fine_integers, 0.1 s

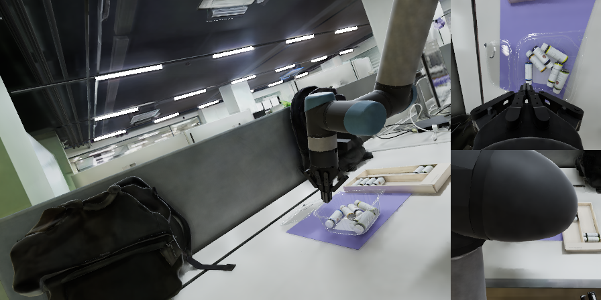R 557 39 102, 29 3 -96, -95 -10 -29, 1. Camera 71 598 381, 86 -51 -5, -49 -79 -37
55707,3917,10171,-21595,19485,-2907,103

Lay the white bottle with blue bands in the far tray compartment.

56416,3896,7864,-21659,19413,-2901,8
